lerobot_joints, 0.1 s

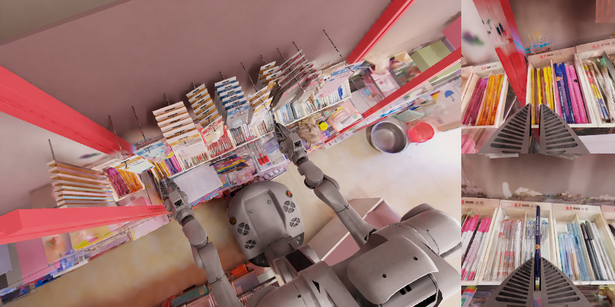R joints -83 -2 -13 -126 -2 -29 -16, 505 -171 308, 90 -6 -42, -4 -100 7, 8. L joints 89 18 -17 -123 -13 22 5, 482 450 328, 89 23 -38, 14 -96 -25, 14. Camera 251 209 1310, 21 -10 -97, -41 -91 0
{"right_j1.pos": -82.7, "right_j2.pos": -2.2, "right_j3.pos": -13.3, "right_j4.pos": -125.9, "right_j5.pos": -2.3, "right_j6.pos": -28.6, "right_j7.pos": -16.0, "right_grip.pos": 6, "left_j1.pos": 89.3, "left_j2.pos": 18.2, "left_j3.pos": -17.0, "left_j4.pos": -123.0, "left_j5.pos": -12.7, "left_j6.pos": 21.6, "left_j7.pos": 5.5, "left_grip.pos": 12}

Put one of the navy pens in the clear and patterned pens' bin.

{"right_j1.pos": -80.9, "right_j2.pos": -2.0, "right_j3.pos": -12.8, "right_j4.pos": -122.7, "right_j5.pos": -1.8, "right_j6.pos": -27.0, "right_j7.pos": -15.6, "right_grip.pos": 0, "left_j1.pos": 89.3, "left_j2.pos": 18.2, "left_j3.pos": -17.0, "left_j4.pos": -123.0, "left_j5.pos": -12.7, "left_j6.pos": 21.6, "left_j7.pos": 5.5, "left_grip.pos": 12}
